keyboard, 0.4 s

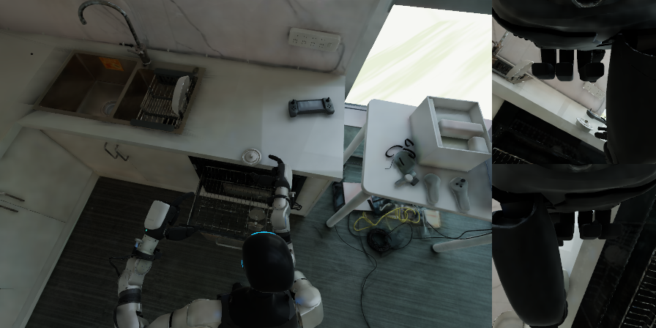R 58 964 457, -66 45 61, -67 3 -74, 97, tips -7 -53 198, -6 -169 207, 2 -81 117, 27 -85 123, 49 -87 125. L -192 858 237, 84 37 40, 14 56 -81, 105, tips -30 -38 209, -28 -161 211, -24 -74 121, -47 -80 116, -69 -87 113. Camera 996, -1 90 43, 100 1 0

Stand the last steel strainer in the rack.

R> a5 f3 w8 e5 j5 z7
